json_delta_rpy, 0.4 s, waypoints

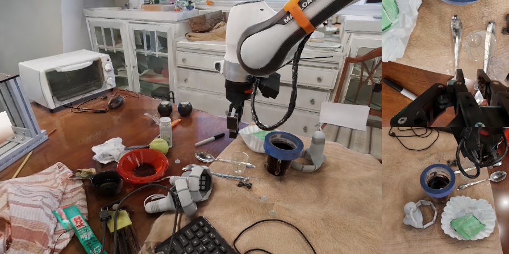R 614 -72 131, 2 -1 -100, -21 98 -1, 24. Camera 385 523 511, 47 -73 -50, -85 -53 -1

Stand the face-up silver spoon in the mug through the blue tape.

{"arm": {"position": {"x": 20.2, "y": -1.7, "z": -27.2}, "rotation": {"roll": 0.6, "pitch": 0.8, "yaw": 1.0}}}
